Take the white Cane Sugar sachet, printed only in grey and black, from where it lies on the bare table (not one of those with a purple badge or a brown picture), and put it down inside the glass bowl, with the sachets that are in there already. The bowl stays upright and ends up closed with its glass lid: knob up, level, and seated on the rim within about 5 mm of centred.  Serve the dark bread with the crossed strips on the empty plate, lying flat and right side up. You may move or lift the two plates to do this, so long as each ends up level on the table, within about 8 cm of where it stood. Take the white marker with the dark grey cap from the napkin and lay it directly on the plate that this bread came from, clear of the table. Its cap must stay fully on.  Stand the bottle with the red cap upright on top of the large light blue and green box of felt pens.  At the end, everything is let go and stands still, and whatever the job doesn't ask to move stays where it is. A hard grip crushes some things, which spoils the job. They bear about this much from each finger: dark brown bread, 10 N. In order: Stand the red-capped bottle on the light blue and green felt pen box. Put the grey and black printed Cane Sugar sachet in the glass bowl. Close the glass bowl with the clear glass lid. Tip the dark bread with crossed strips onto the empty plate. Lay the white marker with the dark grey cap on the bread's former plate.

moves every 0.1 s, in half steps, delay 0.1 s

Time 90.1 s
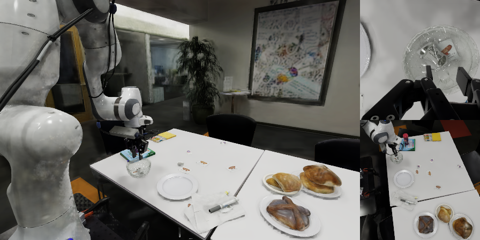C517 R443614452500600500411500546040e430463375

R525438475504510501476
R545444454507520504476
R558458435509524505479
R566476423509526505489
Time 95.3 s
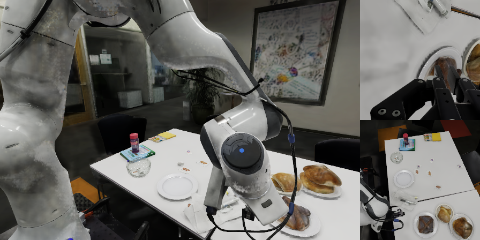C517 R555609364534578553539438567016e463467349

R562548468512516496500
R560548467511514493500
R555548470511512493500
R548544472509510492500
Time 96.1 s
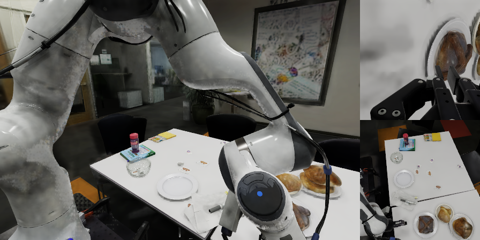C517 R566616357542573554546431557016e474476348

R525526489504504493500
R523528489504504493500
R522528486504504493500
R521526488504504495500
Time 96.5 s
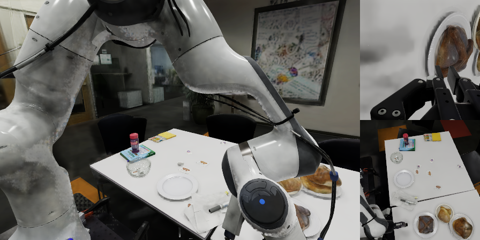C517 R569618356544571555546430555016e476478348

R518522491
R515518494
R511516498
R509514499
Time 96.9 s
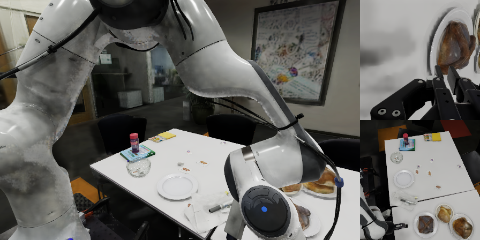C517 R570619354545570555546429553016e478480348

R505514498
R503512499
R502506501
hold
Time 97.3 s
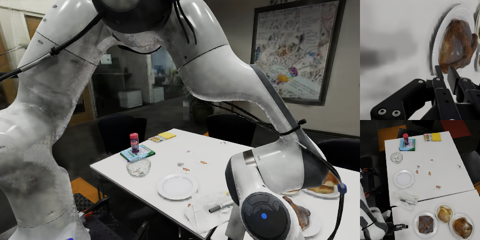C517 R571621354546570555545428553016e479481347

R501498503
R499496502
hold
hold
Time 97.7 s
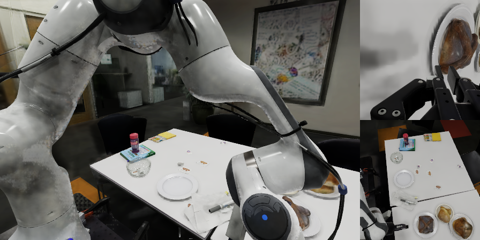C517 R571621354546569555545428553016e480482347

hold
hold
hold
R497498501
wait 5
R498498499
R496498499
R496498499
R496498499
R502522507509500492500
R508548513518500483500
R509560516521498482500
R511572510518498485500
R516564508512498489500
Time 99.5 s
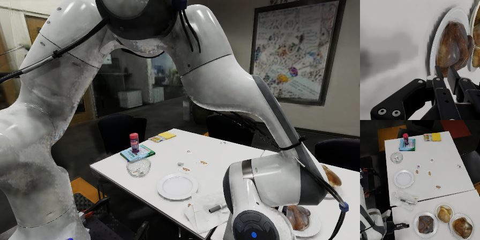C517 R571624357551562559541422547016e482484346

R525552513507498492500
R528540516504498495500
R530536519
R530530519
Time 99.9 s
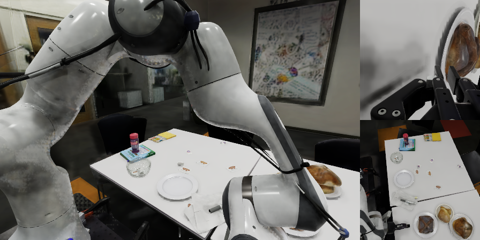C517 R572630358553558561538419544016e486490345

R530528519
R529524520
R527522520
R524522517
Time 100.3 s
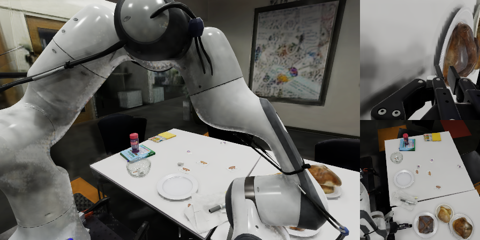C517 R575631361554557562537418543016e487492345

R522524516
R522524516
R522524516
R518526510
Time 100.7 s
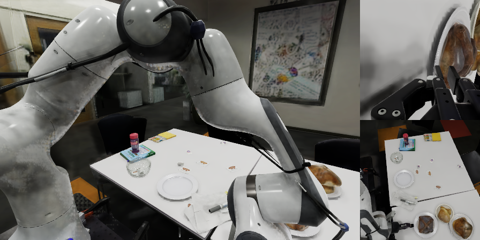C517 R577631363554556563536417543016e487492346

R515526507
R512526502
R510526501
R510526501
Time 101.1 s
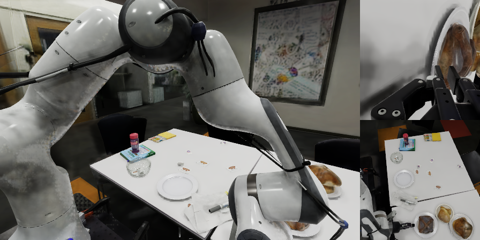C517 R577631364554556563535417543016e488493346

R510526501
R508522501
R506518500
R504510499
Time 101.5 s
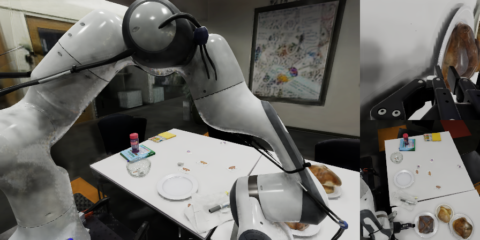C517 R578633364553557562537418544016e488495347

R503502497
R501498496
R499496497
R496496499
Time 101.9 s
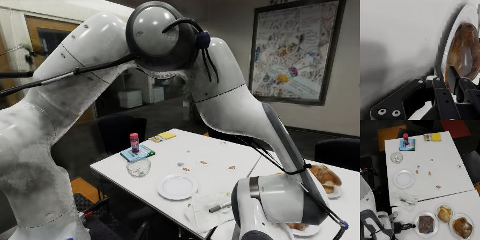C517 R579634364553558562537418544016e489496348

R496496499
R496496501
R496496501
R496496501
R496496501
R496496501
R496496501
R496496501
R497496501
R497496501
R497496501
R497496501
R497496501
R499496502
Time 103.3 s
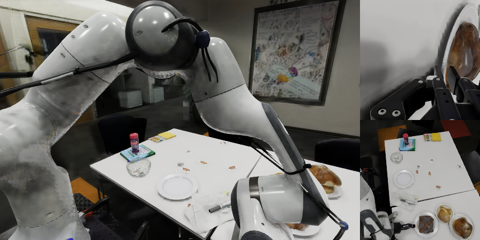C517 R579634364553558562538418544016e489496348

hold
hold
hold
hold
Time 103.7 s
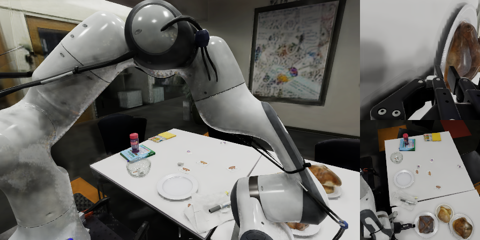C517 R579634364553558562537418544016e489495348

hold
R501506503
R504510506
R506508506
R508506509
R510504508500500500484
R511502506500500500484
R511502504500500500487
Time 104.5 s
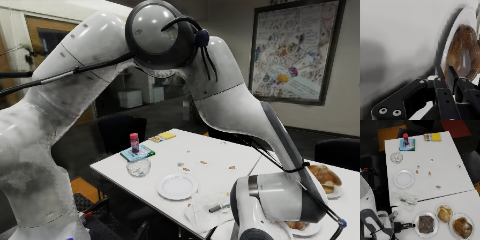C517 R578634365553558562537418544008e489495348

R510502501
R510502501
R510502501
R510502501
R510502501
R510502501
